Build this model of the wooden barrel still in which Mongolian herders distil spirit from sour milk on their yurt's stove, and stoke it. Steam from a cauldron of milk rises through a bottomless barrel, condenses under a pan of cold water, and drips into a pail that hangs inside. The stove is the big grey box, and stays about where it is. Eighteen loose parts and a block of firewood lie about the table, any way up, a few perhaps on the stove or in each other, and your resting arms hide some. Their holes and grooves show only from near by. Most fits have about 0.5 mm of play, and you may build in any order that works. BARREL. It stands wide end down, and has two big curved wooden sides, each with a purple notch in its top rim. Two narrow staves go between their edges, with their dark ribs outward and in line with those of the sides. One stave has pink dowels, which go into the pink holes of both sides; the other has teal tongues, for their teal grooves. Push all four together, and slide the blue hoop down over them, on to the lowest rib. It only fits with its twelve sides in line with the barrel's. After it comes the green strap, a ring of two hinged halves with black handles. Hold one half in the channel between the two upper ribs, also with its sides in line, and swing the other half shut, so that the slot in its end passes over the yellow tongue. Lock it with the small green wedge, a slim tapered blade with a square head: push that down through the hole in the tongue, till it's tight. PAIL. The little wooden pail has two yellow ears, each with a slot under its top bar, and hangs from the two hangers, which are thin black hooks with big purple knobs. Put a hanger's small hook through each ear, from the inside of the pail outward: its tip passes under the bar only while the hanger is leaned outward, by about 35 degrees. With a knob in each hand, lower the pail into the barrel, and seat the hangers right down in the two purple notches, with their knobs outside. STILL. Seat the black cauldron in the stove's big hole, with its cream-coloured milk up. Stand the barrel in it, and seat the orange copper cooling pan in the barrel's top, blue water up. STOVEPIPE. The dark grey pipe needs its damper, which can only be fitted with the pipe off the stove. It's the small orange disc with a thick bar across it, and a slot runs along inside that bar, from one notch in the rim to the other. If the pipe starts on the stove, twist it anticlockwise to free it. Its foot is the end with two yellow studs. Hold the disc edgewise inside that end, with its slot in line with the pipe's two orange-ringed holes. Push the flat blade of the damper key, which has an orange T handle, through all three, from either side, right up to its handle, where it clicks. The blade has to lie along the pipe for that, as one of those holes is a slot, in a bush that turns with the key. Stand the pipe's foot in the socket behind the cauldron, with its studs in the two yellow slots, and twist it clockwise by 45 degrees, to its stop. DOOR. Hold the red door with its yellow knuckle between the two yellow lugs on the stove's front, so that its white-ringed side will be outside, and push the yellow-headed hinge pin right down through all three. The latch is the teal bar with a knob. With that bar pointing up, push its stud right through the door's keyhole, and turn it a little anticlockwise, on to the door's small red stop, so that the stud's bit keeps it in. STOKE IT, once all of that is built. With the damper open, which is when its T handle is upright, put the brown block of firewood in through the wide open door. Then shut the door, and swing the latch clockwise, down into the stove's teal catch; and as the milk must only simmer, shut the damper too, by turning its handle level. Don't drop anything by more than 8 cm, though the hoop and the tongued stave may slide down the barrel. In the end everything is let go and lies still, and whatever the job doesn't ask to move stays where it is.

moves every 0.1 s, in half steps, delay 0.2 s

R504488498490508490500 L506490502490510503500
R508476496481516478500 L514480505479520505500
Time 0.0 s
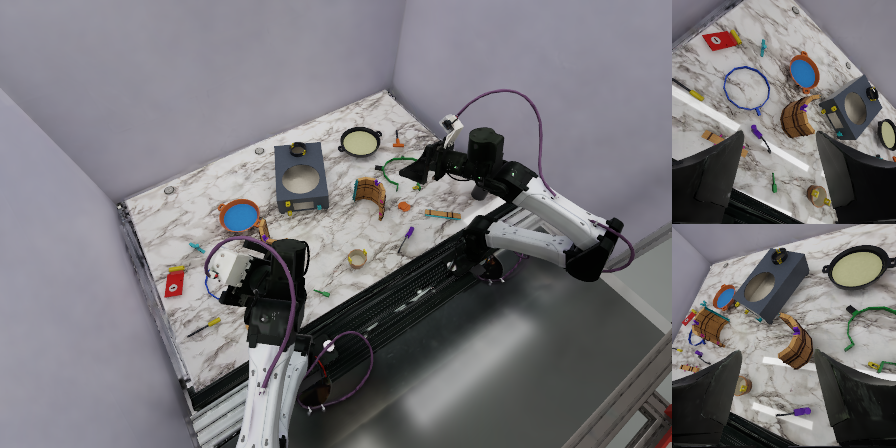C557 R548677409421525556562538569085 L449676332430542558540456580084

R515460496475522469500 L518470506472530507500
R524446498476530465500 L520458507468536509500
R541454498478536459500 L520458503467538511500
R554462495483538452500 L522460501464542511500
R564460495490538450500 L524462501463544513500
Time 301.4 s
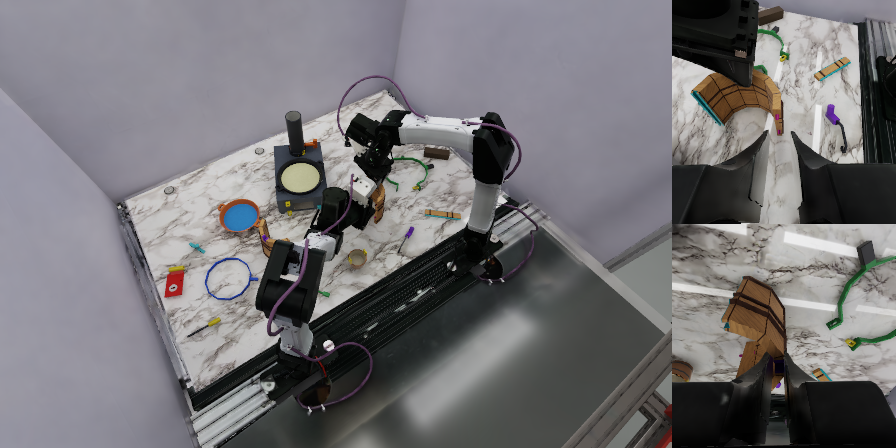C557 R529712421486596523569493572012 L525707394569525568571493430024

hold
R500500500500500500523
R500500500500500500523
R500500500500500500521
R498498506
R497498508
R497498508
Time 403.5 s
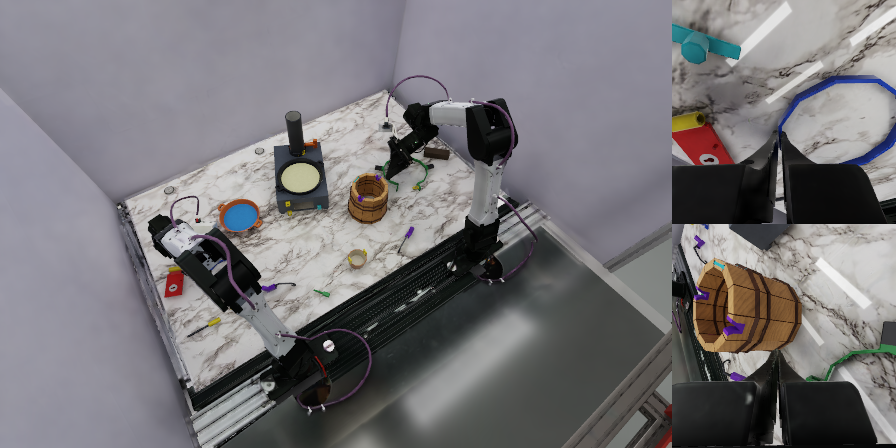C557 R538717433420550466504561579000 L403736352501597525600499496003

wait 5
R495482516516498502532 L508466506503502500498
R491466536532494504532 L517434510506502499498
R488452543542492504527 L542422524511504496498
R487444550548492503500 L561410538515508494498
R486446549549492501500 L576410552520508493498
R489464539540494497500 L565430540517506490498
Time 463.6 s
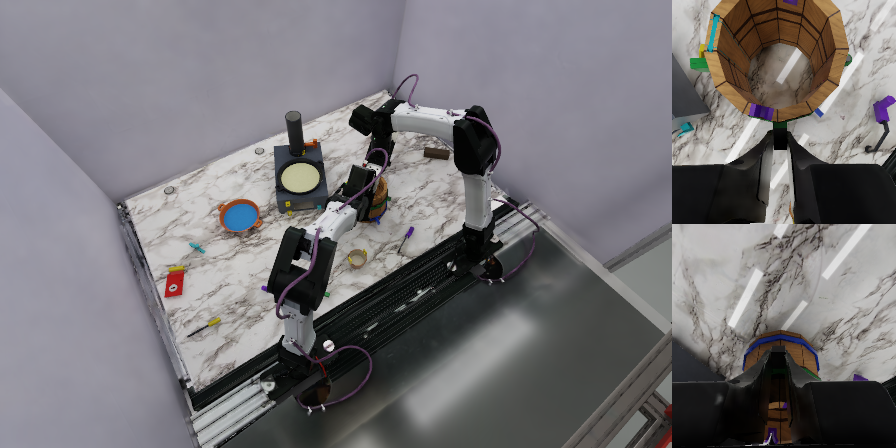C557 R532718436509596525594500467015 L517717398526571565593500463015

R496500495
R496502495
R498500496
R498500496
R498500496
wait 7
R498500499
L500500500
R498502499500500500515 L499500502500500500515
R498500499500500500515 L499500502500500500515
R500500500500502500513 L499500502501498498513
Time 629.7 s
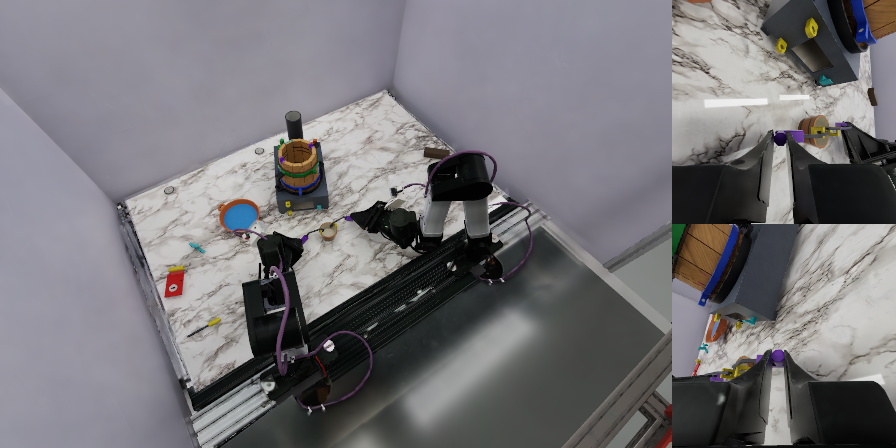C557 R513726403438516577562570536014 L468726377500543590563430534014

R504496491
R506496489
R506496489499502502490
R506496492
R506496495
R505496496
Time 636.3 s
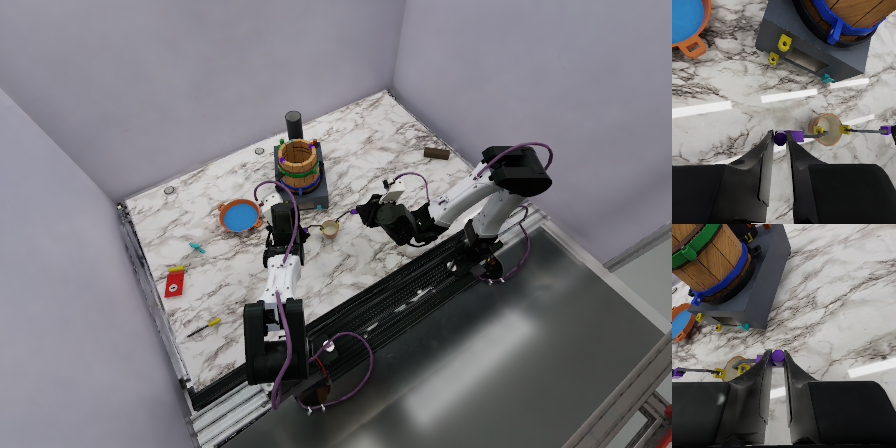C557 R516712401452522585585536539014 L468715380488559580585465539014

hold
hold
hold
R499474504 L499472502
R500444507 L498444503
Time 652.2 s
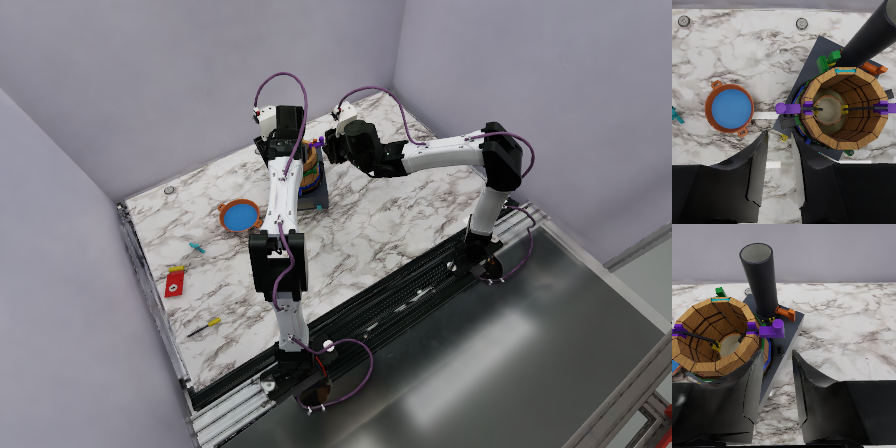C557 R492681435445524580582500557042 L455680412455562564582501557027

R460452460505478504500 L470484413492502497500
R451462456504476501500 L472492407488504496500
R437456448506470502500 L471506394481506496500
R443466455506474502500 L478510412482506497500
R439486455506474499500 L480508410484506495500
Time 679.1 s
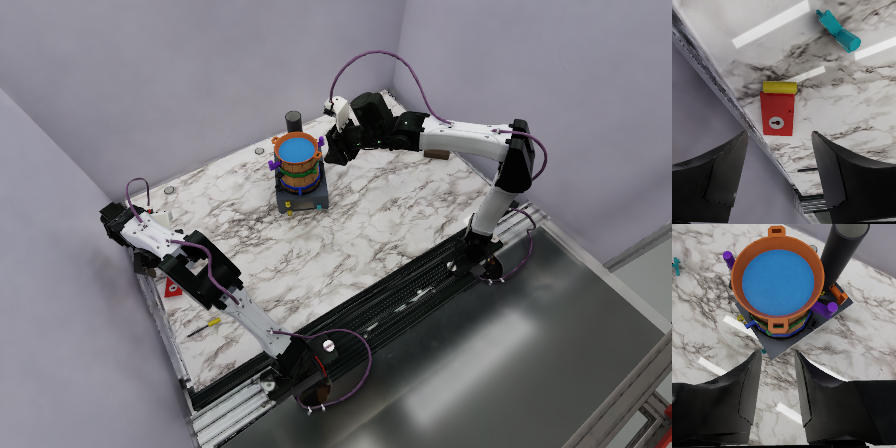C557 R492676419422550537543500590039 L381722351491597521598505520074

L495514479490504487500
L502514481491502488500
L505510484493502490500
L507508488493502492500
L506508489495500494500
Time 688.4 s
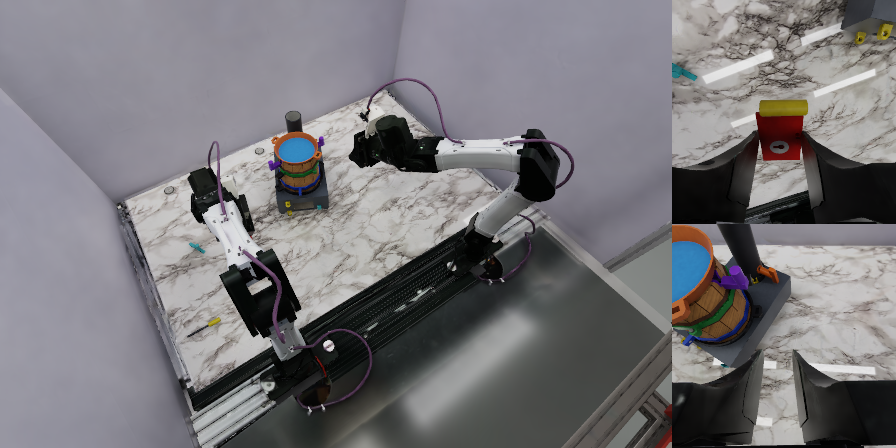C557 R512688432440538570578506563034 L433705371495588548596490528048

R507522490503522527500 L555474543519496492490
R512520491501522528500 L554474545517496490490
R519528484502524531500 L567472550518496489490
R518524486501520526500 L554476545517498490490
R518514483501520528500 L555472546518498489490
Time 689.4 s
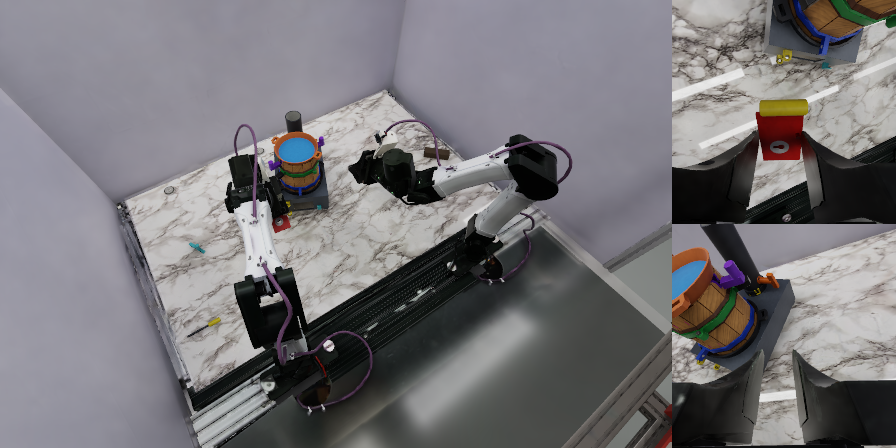C557 R513695425445518581582528549034 L459696382506579561593473526048

R527518463499516534500 L567458557522498484490
R524518471498514526500 L556462552520500487490
R521512465497512528500 L557454555521500485490
R521510458499508529500 L557450557522500484490
R522516444497504530500 L570442564524500481490
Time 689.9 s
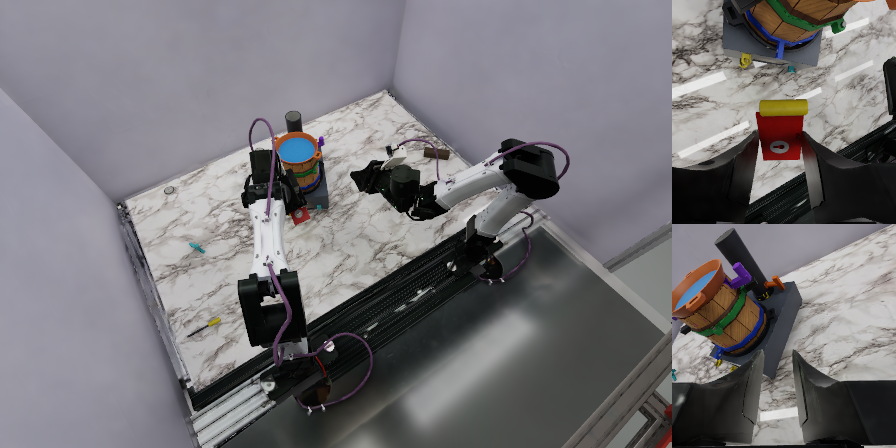C557 R514695420447509584579540546034 L470693386513576564590464524048

R519520457499504522500 L558446560524502485490
R513510460498500519500 L560442564523502482490
R505502456499496514500 L560442567522500481490
R500502443500490510500 L574440575522502477490
R502510454499492504500 L563452566519504482490
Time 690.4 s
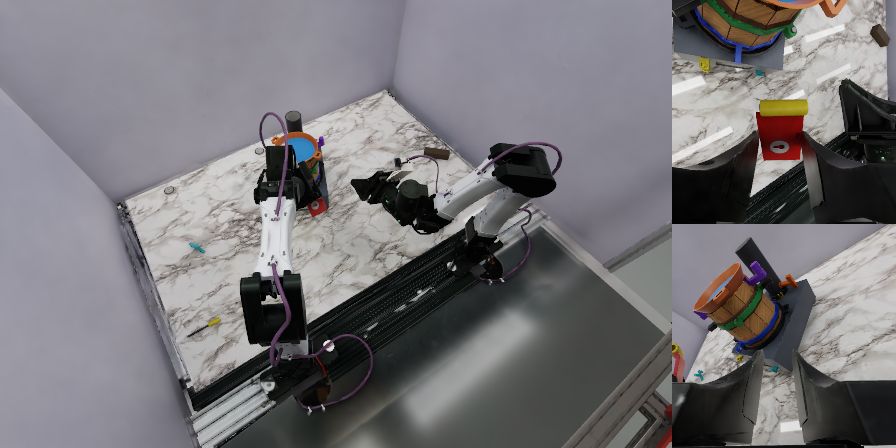C557 R515694411445499584571552547034 L482688391521570568586453521048

R503514455500492500500 L563458566517504480490
R505518454502490497500 L563458566515502479490
R500518440502486497500 L578450573518504476490
R503522455505488494500 L566456566517504480490
R505512456504490498500 L539466554515502486490
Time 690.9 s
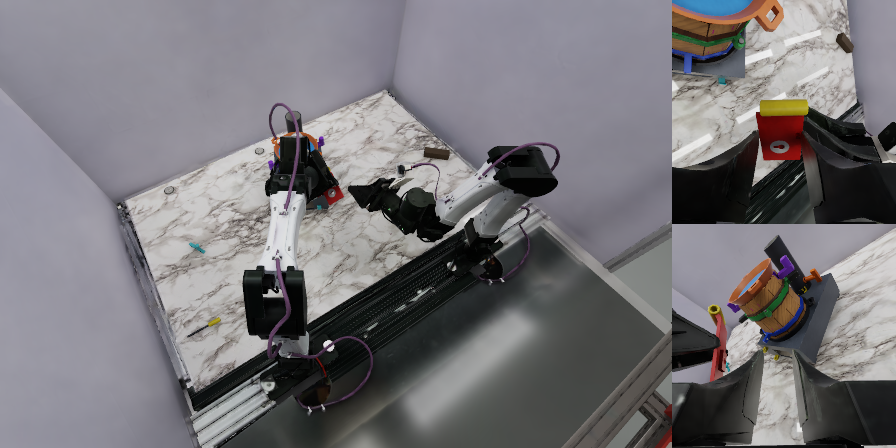C557 R512690401439494579562559553034 L494682397531563571580442517048

R508502459504490501500 L514474545512500494490
R507498450505490504500 L506478539512500497490
R509504464504492501500 L503480540511500498490
R515500484503500502500 L503484537510500500490
R518500499503504502500 L503486537510500500490
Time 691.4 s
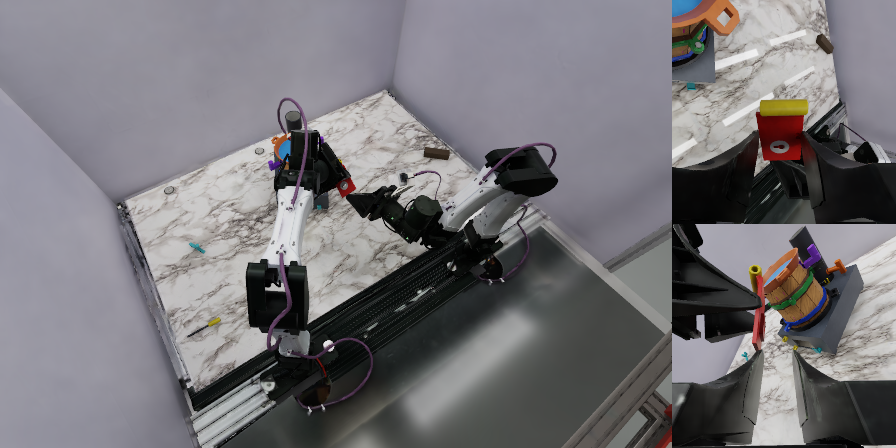C557 R510686391433488573553562558033 L501679399536559572576436515048

R519500502502506504500 L502488531510500500490
R517502500 L499490522507500500490
R514506501502504501500 L499492512
R514506501 L501494506
R513504500501502498500
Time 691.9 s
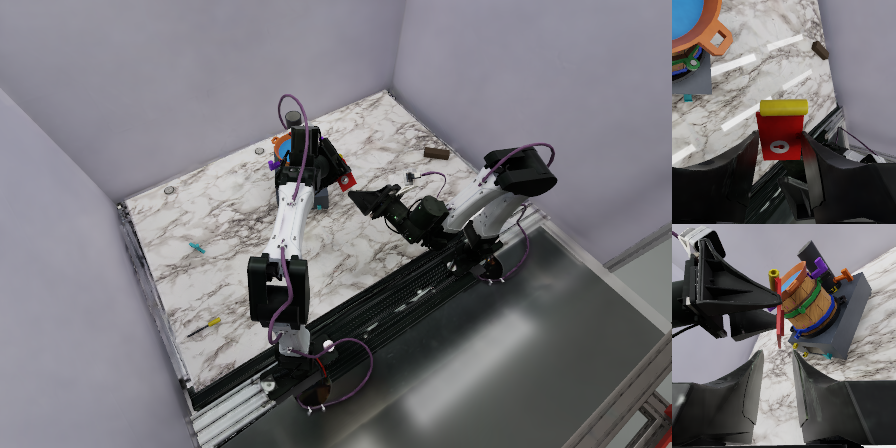C557 R511681391436483575549566557033 L501678404536556574575435512048

R511506498501502498500 L500504497
R511506498 L498504499
R510508497 L500504497
R508514496502500494500 L500504497
R506516495503500492500 L500504497
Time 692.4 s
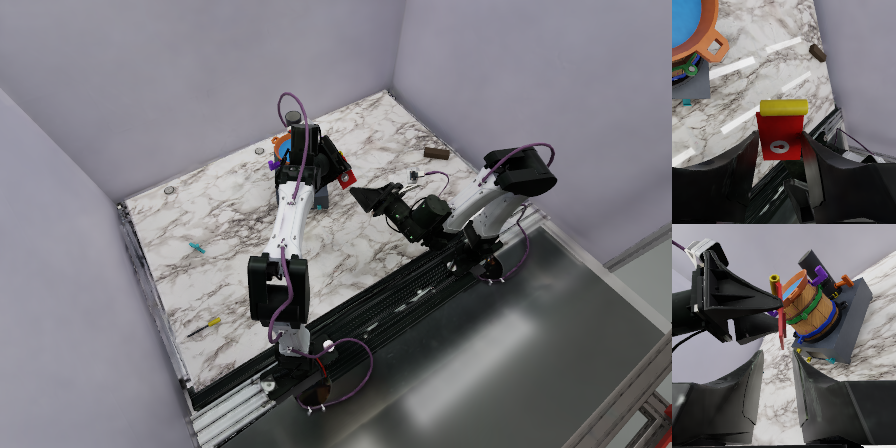C557 R512679392438480576547568556033 L501677405536555575575435511048

R506516495503500492500 L498504499
R505520494502500491500 L500504497
R504520495502500491500 L500504497
R504520498502500491500 L500504497
R503518500502500491500 L500504497
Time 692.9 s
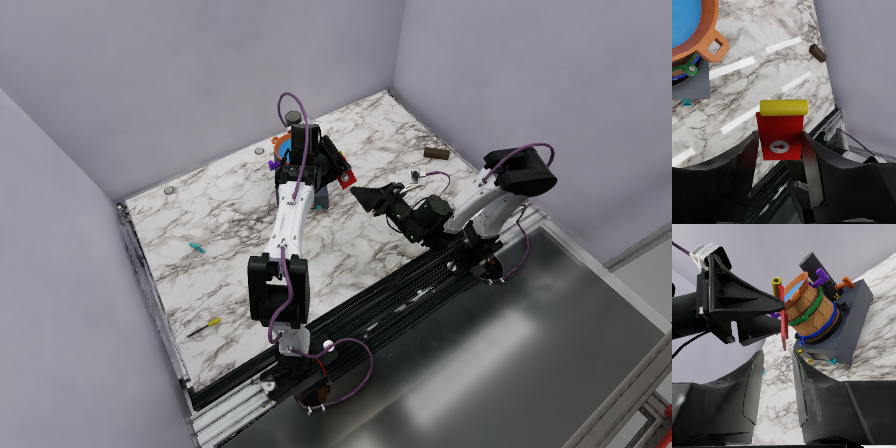C557 R513678391438480576546569556033 L501677405536555575575435511048

R500514500502500494500 L500504497
R498508499 L498504499
R498506499 L498504499
R498504499 L498504499
L500504497
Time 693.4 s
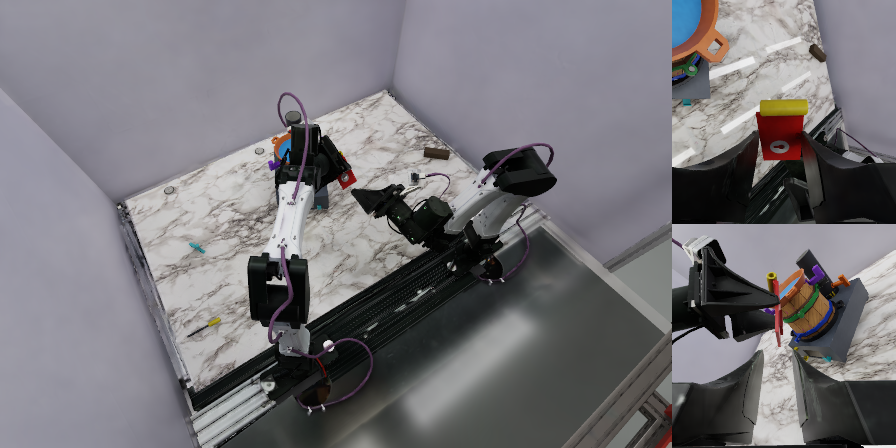C557 R513680391438481576549567556033 L501677404536555575575435511048

hold
R495500506
R494498511
R492494514
R490490517
R487484520
R486478519497498508500
R486474512497496510500
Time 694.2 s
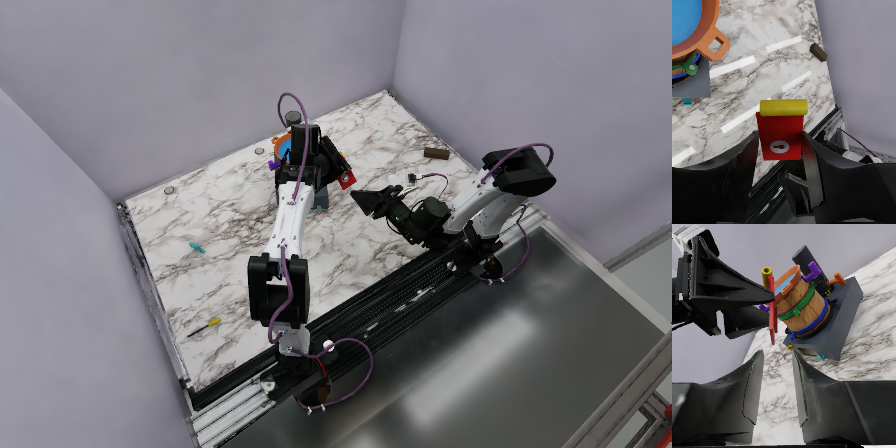C557 R513682392438483576552564557033 L501677404536555575575435512048

R488468506496496512500
R489464504496496515500
R489462504496498515500
R491460506497498518500
R491460506497498518500
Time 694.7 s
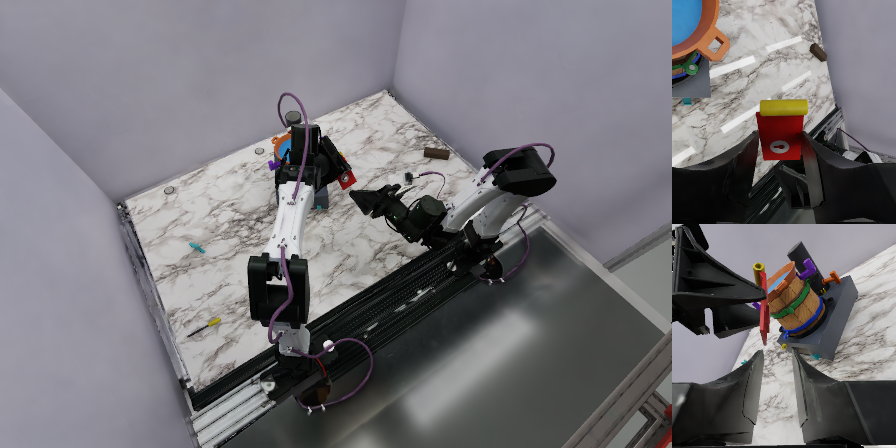C557 R512684394437485576555561557033 L501677404536555575575435512048

R492464504496498515500
R496474502499498512500
R498486499500498507500
hold
hold
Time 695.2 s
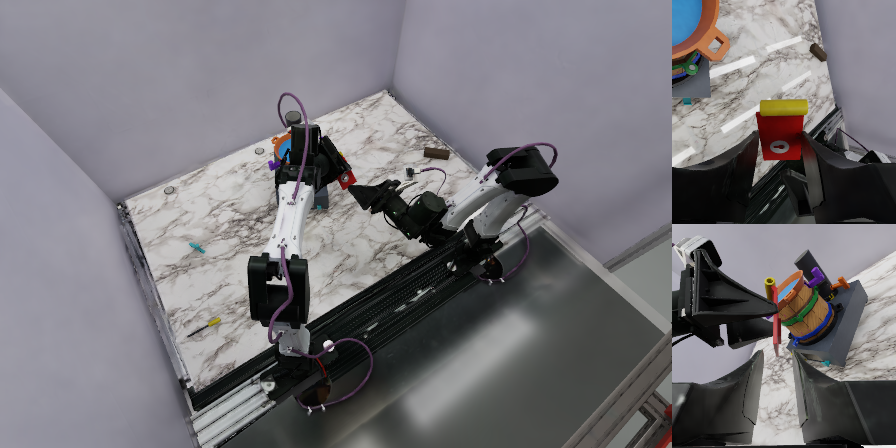C557 R511679394438482576550566556033 L501677404536555575575435512048

R496500505
R493500510
R490500513
R488502513
R484504511
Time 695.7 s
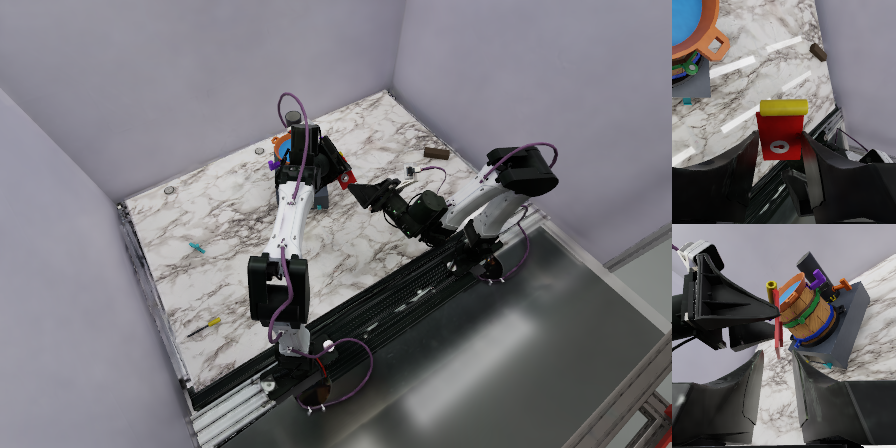C557 R511678395438481576549567556033 L501677404536555575575435512048

R483508510499498494500
R481512508500498493500
R481514508500498490500
R483516510502498491500
R482516511500498490500
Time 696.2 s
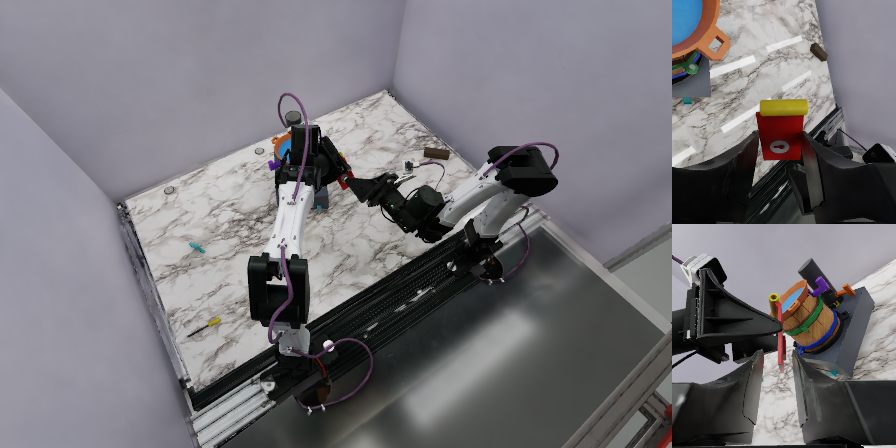C557 R509676398439480576547568556033 L501677404536556575575435512048

R482516511502500491500
R480516510502500491500
R484516505502498491500
R489516502500498493500
R493514500500500493500
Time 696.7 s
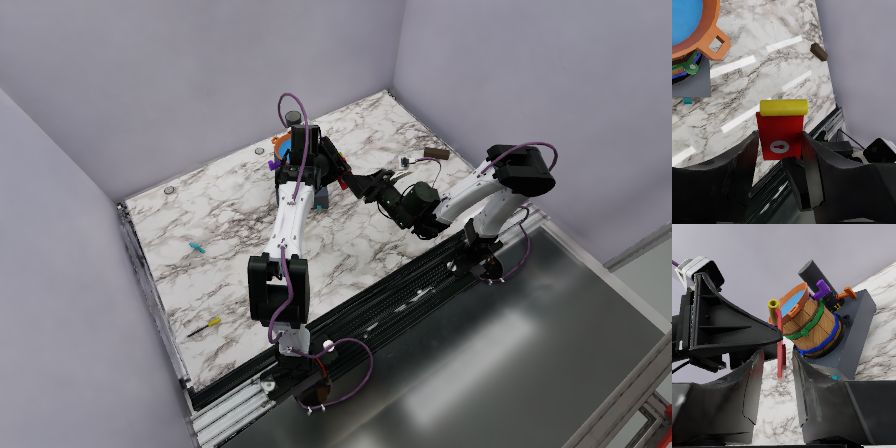C557 R507676400439480576547568556033 L501677404536556575575435512048

R494514498500500493500
R496514499500500493500
R496514499500500493500
R496512499500500493500
R496510499
R497508500
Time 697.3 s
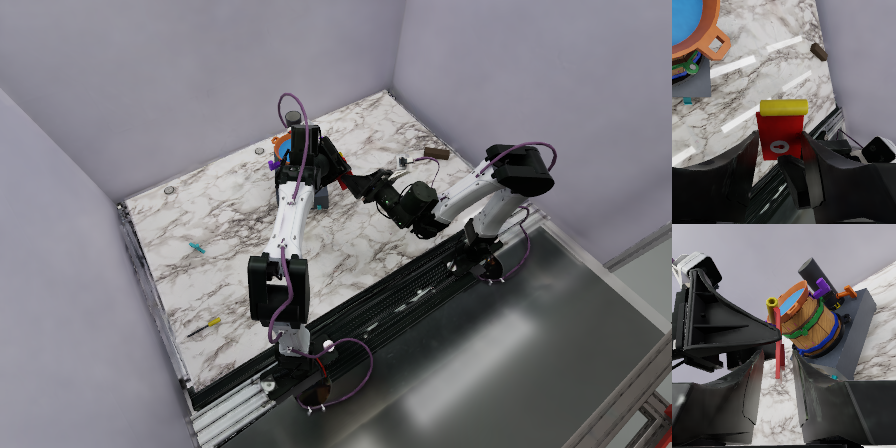C557 R506677401438480576548567557033 L501677404536556575575435512048

R498504499
hold
hold
hold
R502498501499500502467
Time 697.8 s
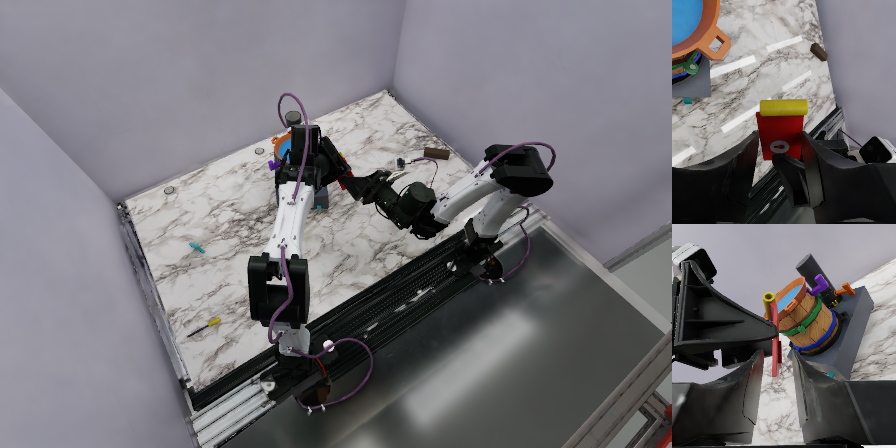C557 R506678401437482576550566557033 L501677404536556575575435512048

R502498501499500502467
R502498501499500502479
R502498501500500500494
R502498501500500500493
R502498501500500500493
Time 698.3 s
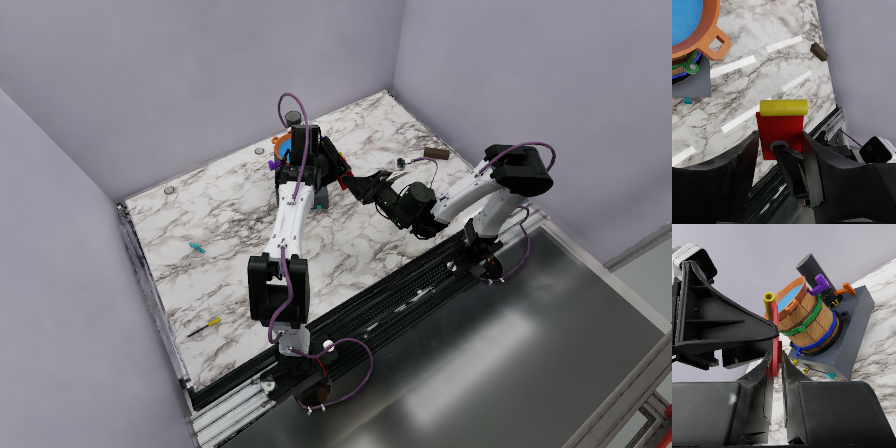C557 R506678400437482576549566557008 L501677404536556575575435512048

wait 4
L500498500500500500515
L500498500500500500515
L500498500500500500513
R503494500
R503492500
R503492500
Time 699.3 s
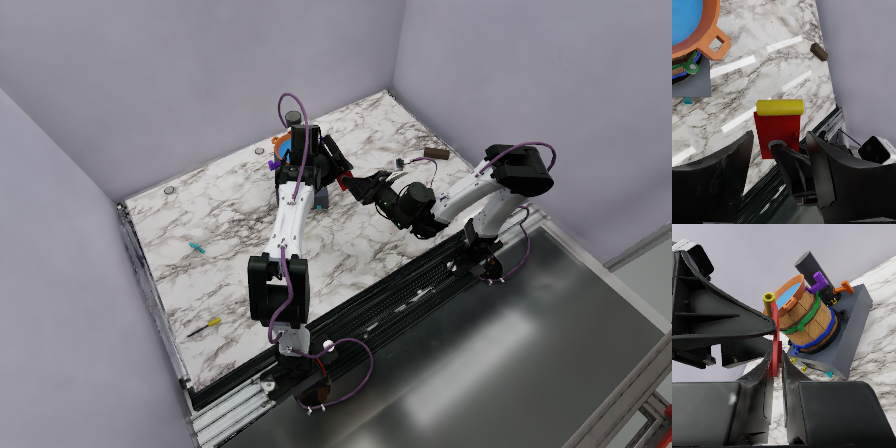C557 R506679401437483576550565556008 L501677404536556575575435512061

R501494498
R501494498 L498494493
R501496498 L494488485
R500496500 L488482476
L486474465
L480464453
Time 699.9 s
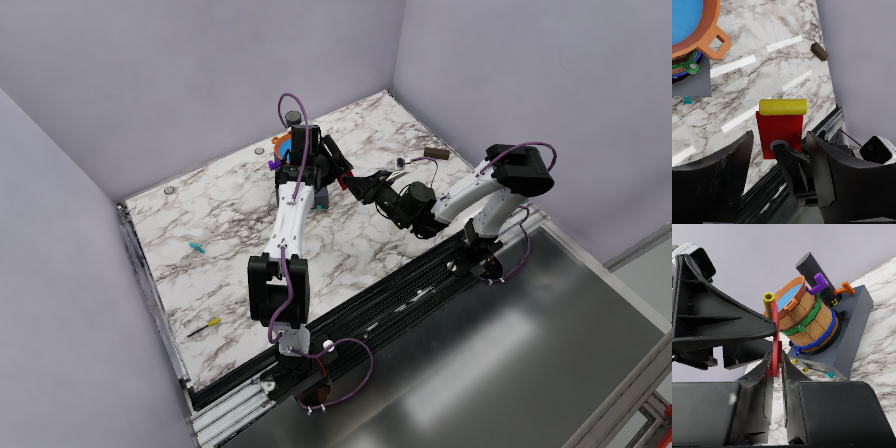C557 R506678401437483576550566556008 L501677404536556575575435512061

L475460444
L482476454
L489494467
R498504499 L499510482494504498500
R498504499 L501516488494504498500
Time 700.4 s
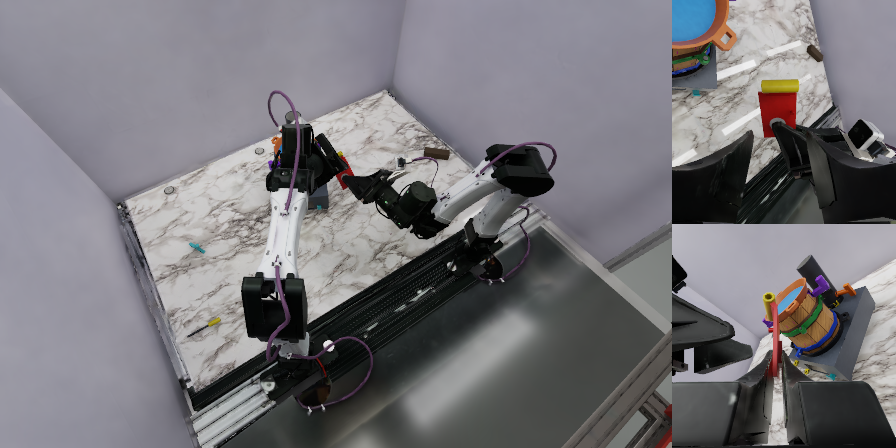C557 R506677401437482576549567557008 L498670398535554577576435511061

R498504499 L500514490494502498500
R498504499 L500512493
L500508493
L501504496
hold
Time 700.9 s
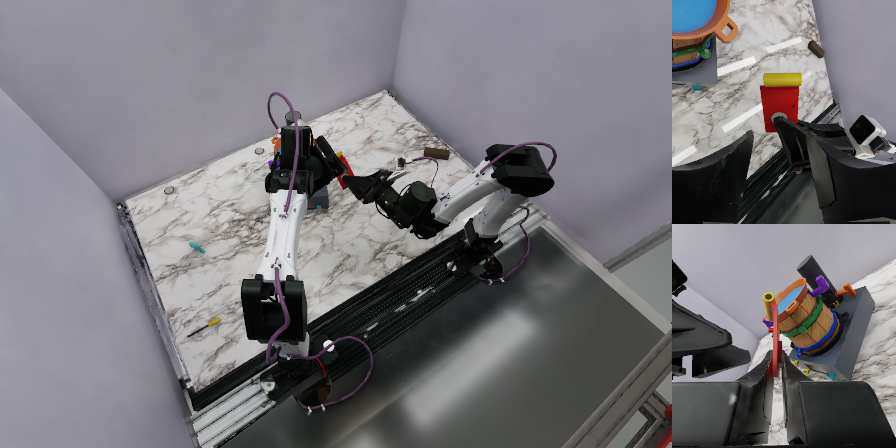C557 R506677401437482576549566557008 L498671396536555575575435511061

hold
hold
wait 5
R475500494507494498493 L472502487500494507500
R451498486512486497493 L445506474499490514500
R427494478518478496493 L419508462497484520500
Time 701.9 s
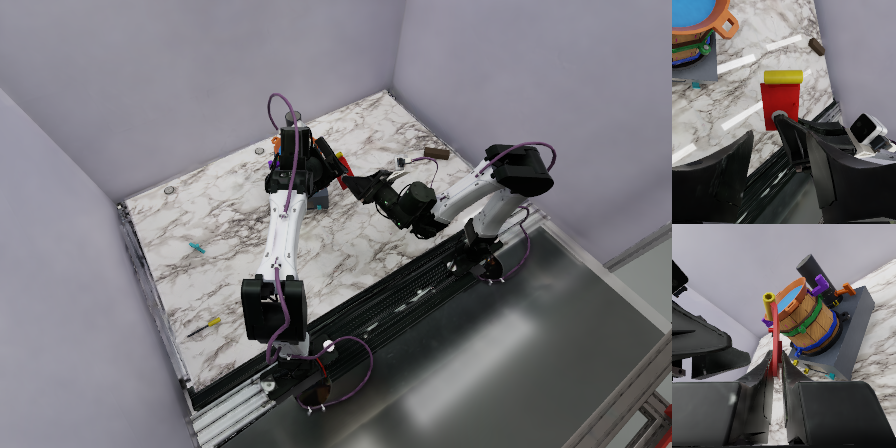C557 R506678401437482576549566557008 L498671396536556575575435512061

R443484483516480499493 L434504471498486519500
R446480482518480499493 L434508471496486522500
R445482479521482498493 L431518472493486522500
R433488476525482493493 L415526464490484527500
R448492479519486494493 L429520472492486521500
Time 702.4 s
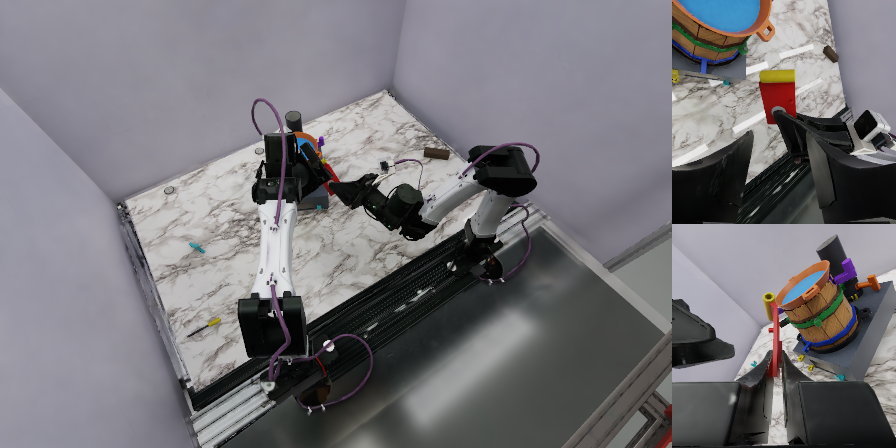C557 R495680397429480567547558567008 L487671390526558577579441517061

R455492479522488491493 L431516469492488521500
R457492478523490489493 L431518466489488522500
R447500473525490486493 L415522460487484525500
R460502480521492488493 L434518468489486522500
R458520476524492481493 L449530465483478512476
